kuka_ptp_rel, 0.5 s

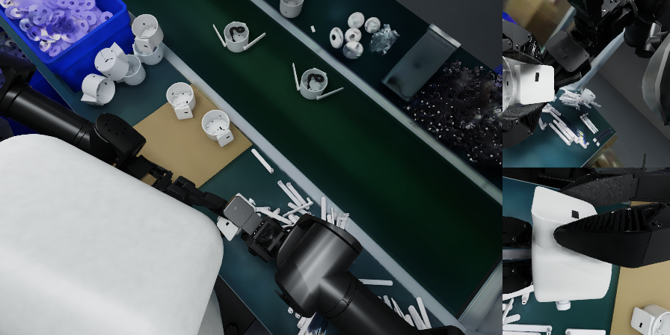R joints -54 -47 80 -143 -53 77 4, 212 -45 134, 0 35 -94, 100 3 1, 13. L joints -24 72 -86 -127 -24 -16 14, 178 -12 222, 21 -96 -16, -68 -2 -74, 51. Camera 181 -77 896, 20 17 -96, 66 -75 0

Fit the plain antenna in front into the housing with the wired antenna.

R: PTP_REL {A1 -2.03, A2 0.05, A3 0.10, A4 -0.11, A5 -4.15, A6 0.15, A7 -2.29}
R: GRIP(0.0)
L: GRIP(33.7)
